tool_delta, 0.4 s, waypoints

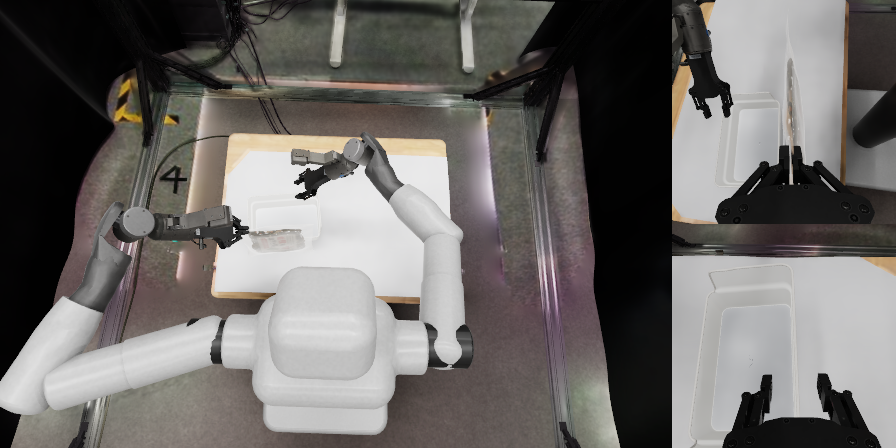R -101 1183 501, -70 70 -12, -8 8 99, 43. L -207 955 295, 72 67 17, 10 14 -98, 2. Camera 1309, 1 95 31, 100 -1 0

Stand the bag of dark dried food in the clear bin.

R483488443489507505514 L499479500500500500498
